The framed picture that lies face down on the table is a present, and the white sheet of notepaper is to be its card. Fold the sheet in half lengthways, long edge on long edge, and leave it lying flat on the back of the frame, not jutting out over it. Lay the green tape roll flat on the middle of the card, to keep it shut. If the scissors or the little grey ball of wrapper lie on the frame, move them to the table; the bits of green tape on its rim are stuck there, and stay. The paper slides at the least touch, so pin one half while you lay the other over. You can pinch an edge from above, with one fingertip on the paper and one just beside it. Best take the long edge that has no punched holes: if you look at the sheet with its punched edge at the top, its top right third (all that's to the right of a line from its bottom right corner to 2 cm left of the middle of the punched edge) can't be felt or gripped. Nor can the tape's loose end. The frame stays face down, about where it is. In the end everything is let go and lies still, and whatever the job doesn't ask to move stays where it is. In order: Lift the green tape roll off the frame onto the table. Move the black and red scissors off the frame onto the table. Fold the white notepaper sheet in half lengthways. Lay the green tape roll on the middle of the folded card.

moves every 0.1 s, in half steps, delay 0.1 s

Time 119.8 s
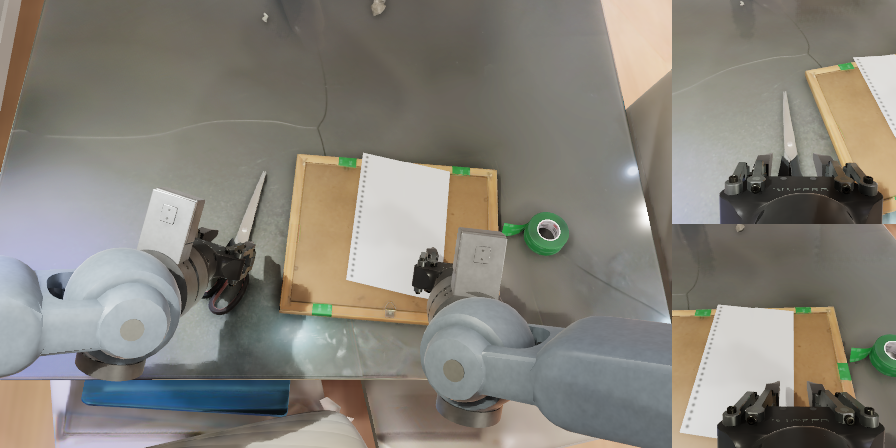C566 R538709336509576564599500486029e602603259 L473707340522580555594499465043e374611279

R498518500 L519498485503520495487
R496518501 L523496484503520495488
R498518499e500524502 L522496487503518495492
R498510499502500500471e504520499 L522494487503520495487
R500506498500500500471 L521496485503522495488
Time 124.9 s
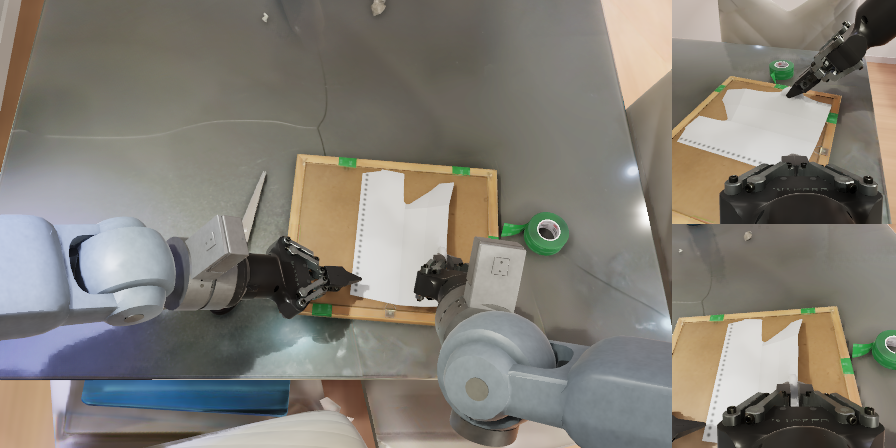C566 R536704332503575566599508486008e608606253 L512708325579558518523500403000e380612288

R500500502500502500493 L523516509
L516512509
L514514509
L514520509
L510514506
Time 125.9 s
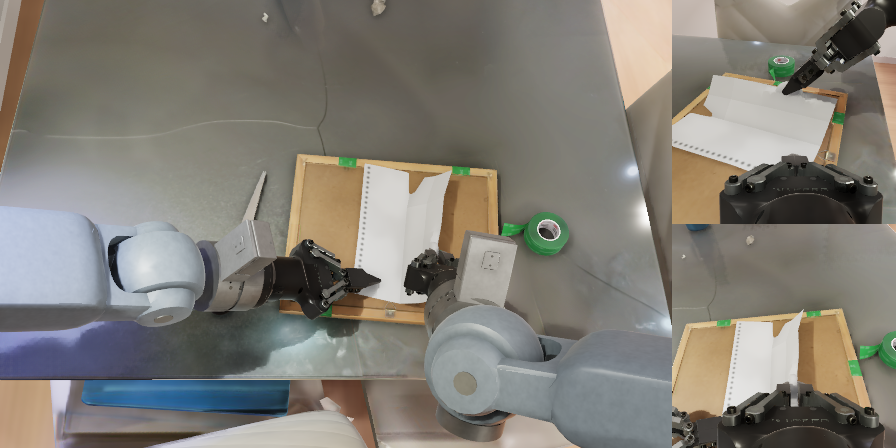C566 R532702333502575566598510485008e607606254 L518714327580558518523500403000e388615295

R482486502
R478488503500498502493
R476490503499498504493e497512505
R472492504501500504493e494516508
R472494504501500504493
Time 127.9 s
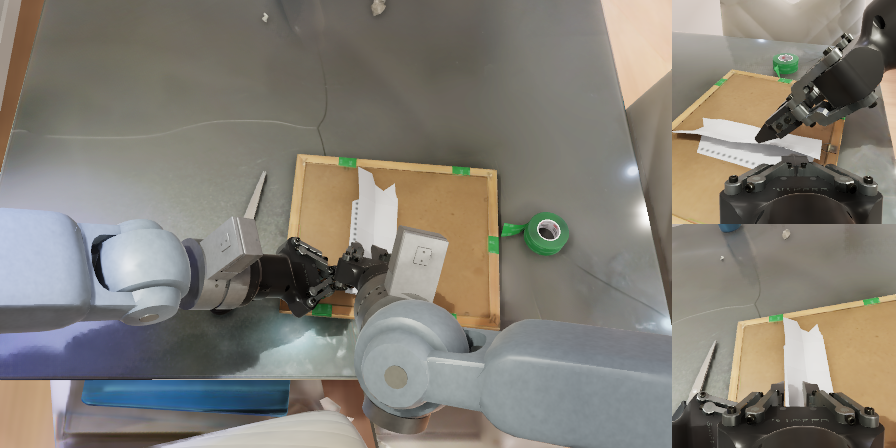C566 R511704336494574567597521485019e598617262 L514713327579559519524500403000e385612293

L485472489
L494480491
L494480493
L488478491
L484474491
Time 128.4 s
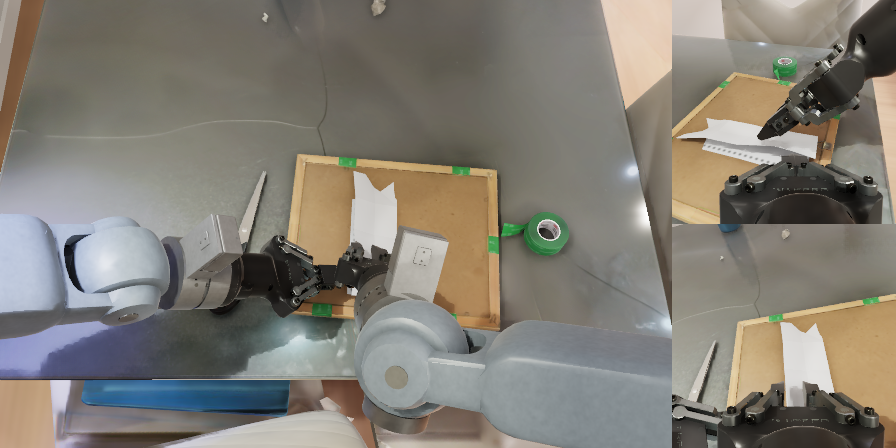C566 R511703336494574567597521485019e598618262 L509708326579559519524500403000e380611287

L484474491
L486472491
Re505512495 L486474491
Re505514495 L485472489
L486474491
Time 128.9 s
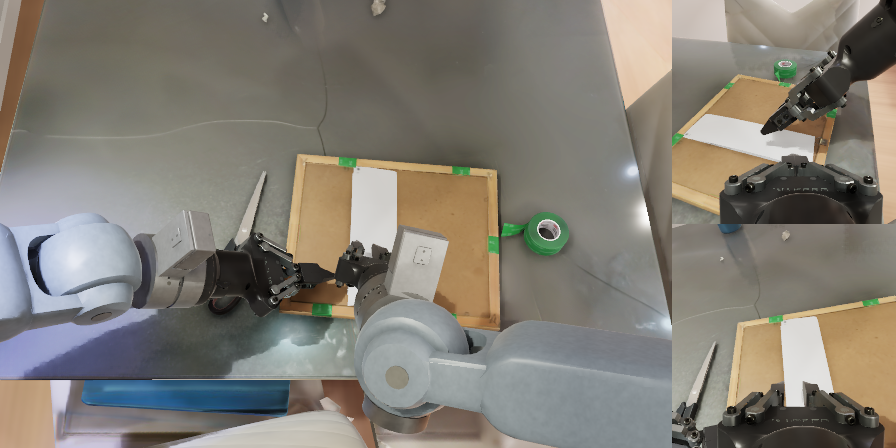C566 R512703336494574567597521485019e599619261 L503704325579559519524500403000e374611279

R500490500 L488472493500502498525
R500480500 L490470492500502498525
R500474500 L491468496501500498519
R500474500 L490468494501500498506
R500476500 L490466492
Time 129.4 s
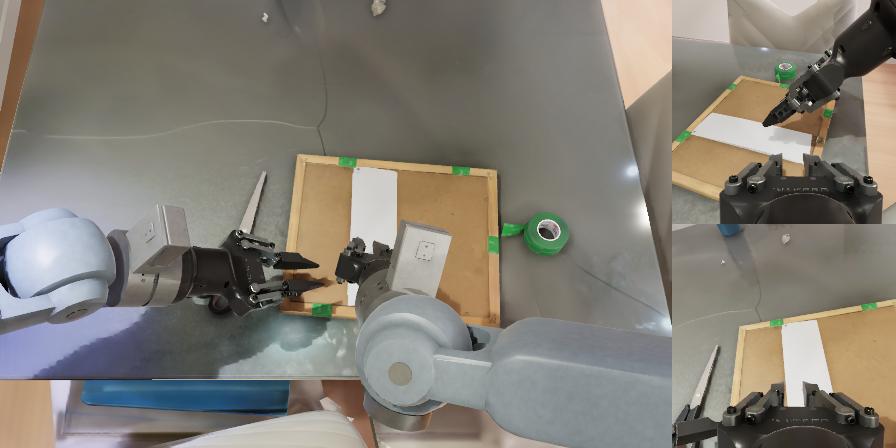C566 R512700336494574567597521485019e599618261 L498699323578559519524499403024e369611270

R498474500e507506494 L490466494
R498474499e507506494 L488466494
R498482499 L493472496
R510494500500496498513 L497476497502502500525
R523500503500494498513 L497476495502502500525
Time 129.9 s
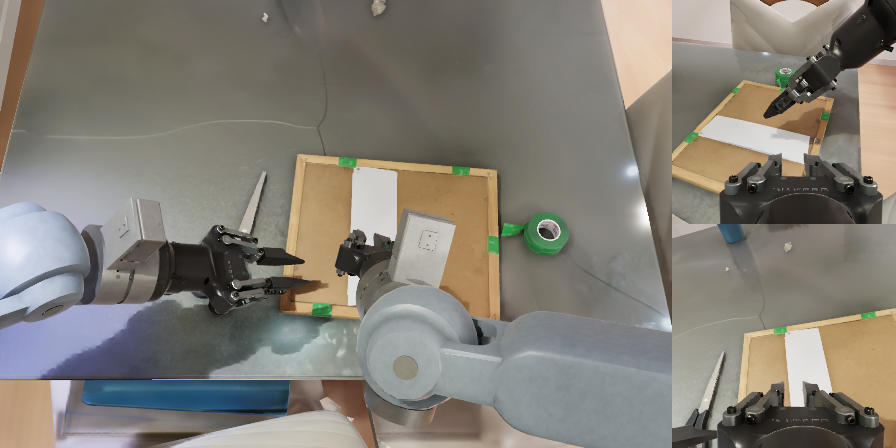C566 R512695336494574567597521485019e600618260 L494694322578559519524499403025e365613262

R531502503497494497509 L495474497501502498517
R531504503497494497500 L495476495501502498505
R530504505499494496500 L495476497
R532506505499494496500 L497476495
R530504503499494496500e521506477 L495476497
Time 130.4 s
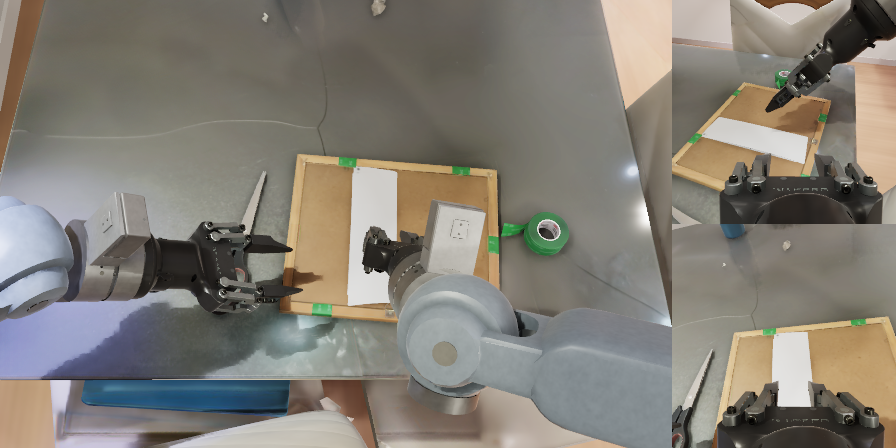C566 R519695337491576565598519491032e606615255 L492690322578559519524499403049e364614257

R523502503e515510484 L498482499
R519504502498496499513 L502488500
R524504505498494499513 L505490497
R535502508499496496508 L505490497
R534504504499494496500 L505490497
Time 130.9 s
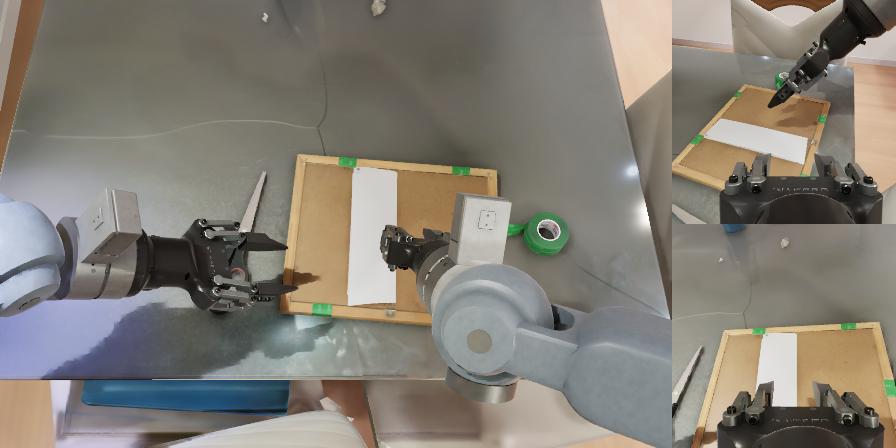C566 R525696338490577563598517495043e610615251 L491688321579559519524499403049e363615255

R531504503499494496500 L502494500
R534504504499496494500
R530504505499494496500
R522504505e512508483
R525506502497496497513e511510485
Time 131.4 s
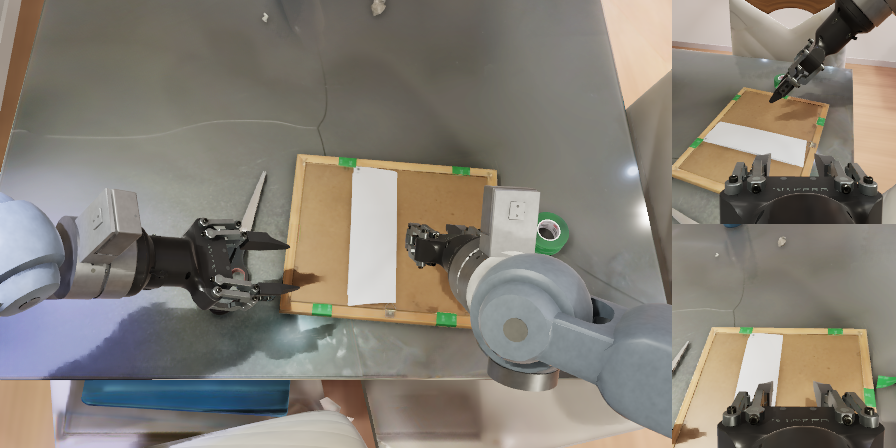C566 R532697339489578562599514501043e614613246 L491687321579559518523499403049e363615255

R525506500497494497513
R532502507499496496509
R532502505499494496500
R532504505499494496500
R536506506499496496500
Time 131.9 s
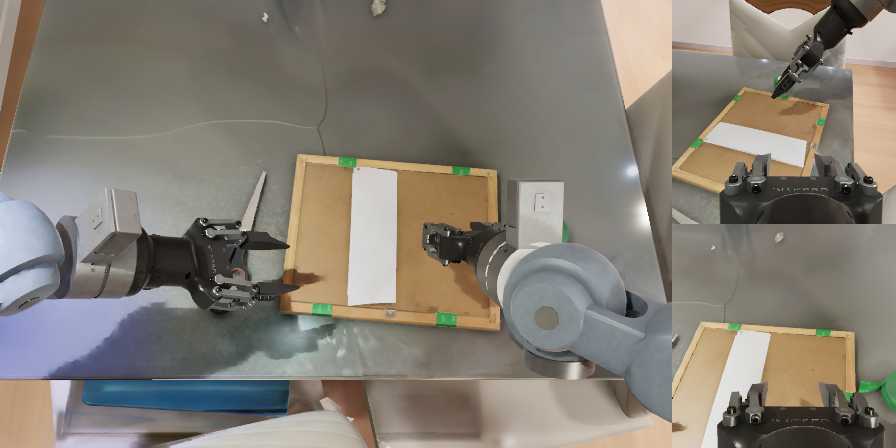C566 R537698339487579560599512505056e617613243 L491687321579559518523499403049e363615254

R532506505499494496500
R525504502
R525504502497496497512
R527506502497494495512
R536504506499496494509
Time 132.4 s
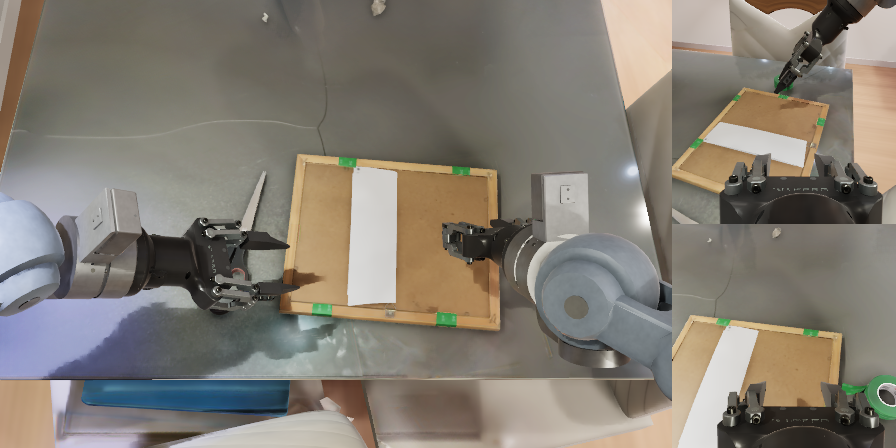C566 R544699340486580558599510511062e619611239 L491687321579559518523499403049e363615254

R534506504499494496500
R534506504499494496500
R536506504497496495500
R534506504497494497500
R526504504e500476498
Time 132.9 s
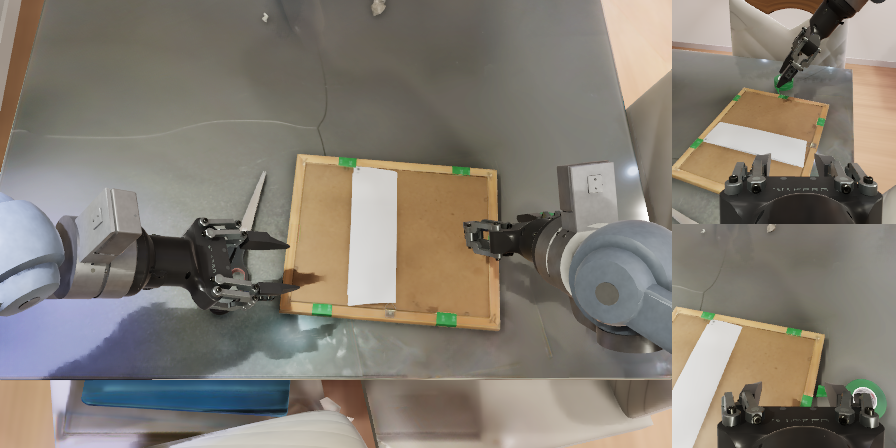C566 R551699341485581556599507515068e620610236 L491687321579559518523499403049e363615254

R529508501499498496512e498472500
R526506504499494494512
R531508503499494494508
R533508503497496495500
R535510502497496497500e498478499
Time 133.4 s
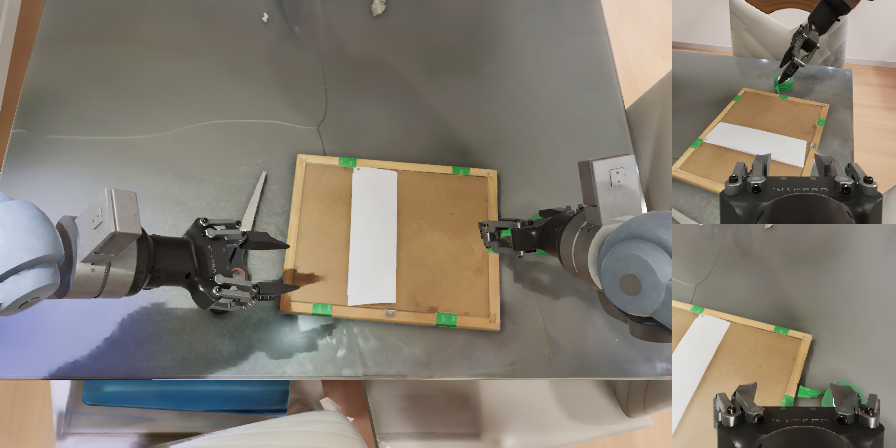C566 R557700342484582555598505520079e621605235 L491687321579559518523499403049e363615254

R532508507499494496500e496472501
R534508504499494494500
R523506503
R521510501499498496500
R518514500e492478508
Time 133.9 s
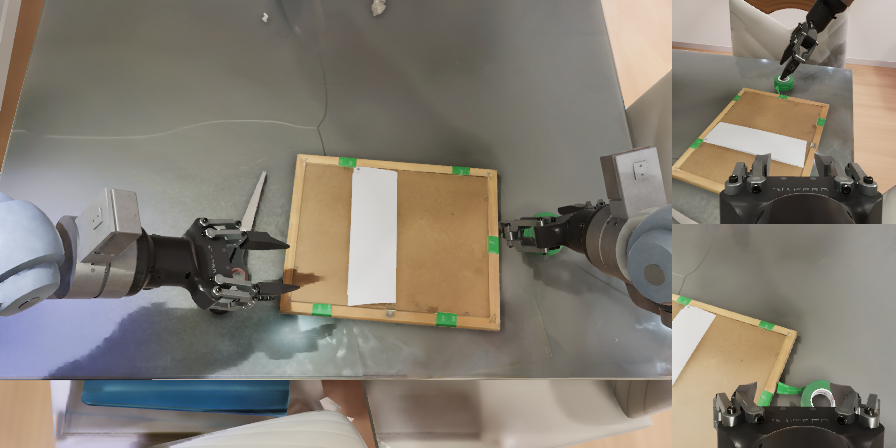C566 R564702343484583553597503524079e621601235 L491687321579559518523499403049e363615254

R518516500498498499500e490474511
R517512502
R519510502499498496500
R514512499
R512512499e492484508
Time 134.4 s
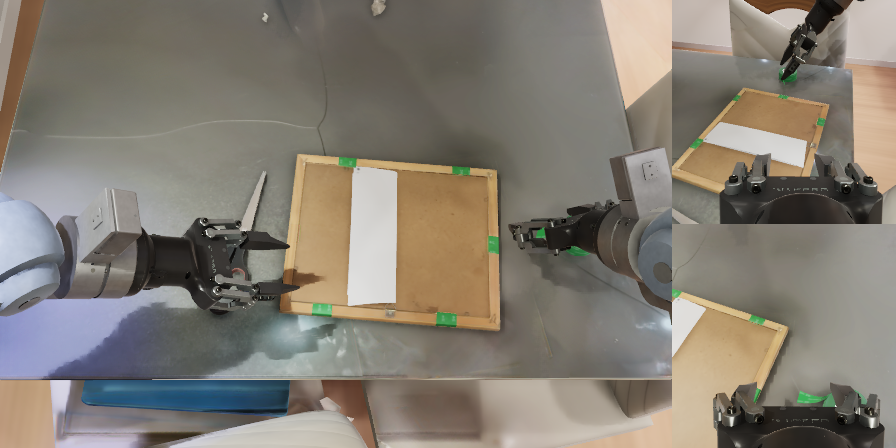C566 R568704344484584552596502527079e619597236 L491687321579559518523499403049e363615254

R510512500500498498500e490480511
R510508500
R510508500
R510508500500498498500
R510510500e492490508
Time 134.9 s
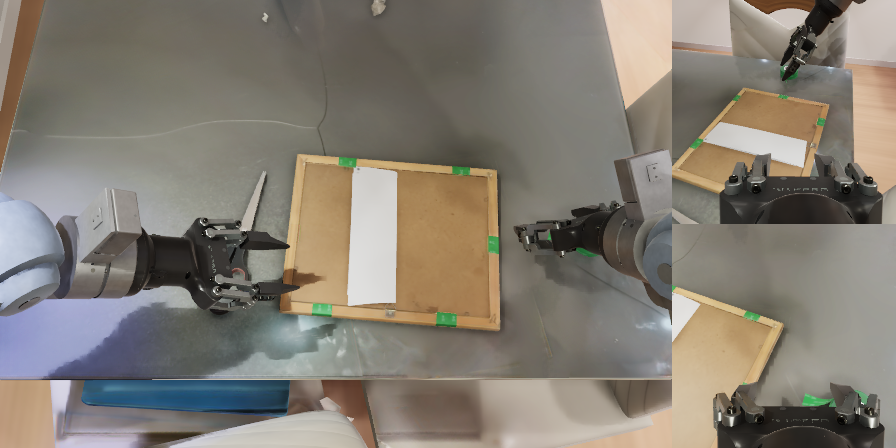C566 R570706344484584552596502527079e618595238 L491687321579559518523499403049e363615254

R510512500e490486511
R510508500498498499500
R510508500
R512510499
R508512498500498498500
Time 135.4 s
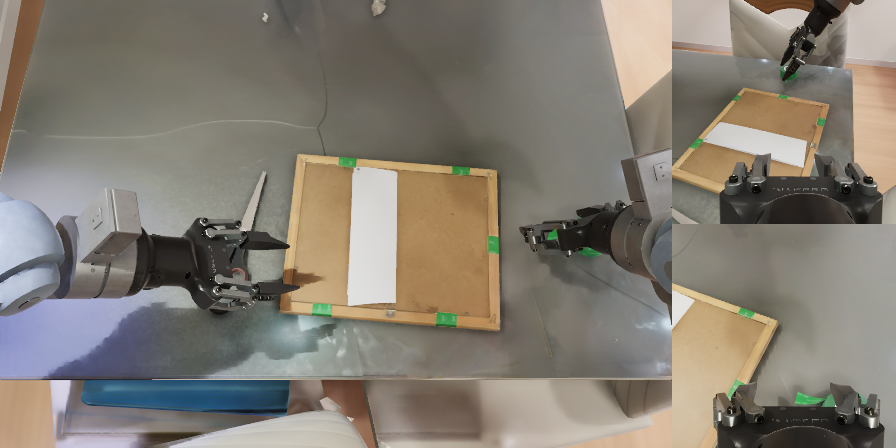C566 R572707344483584551596502529079e617593239 L491687321579559518523499403049e363615254

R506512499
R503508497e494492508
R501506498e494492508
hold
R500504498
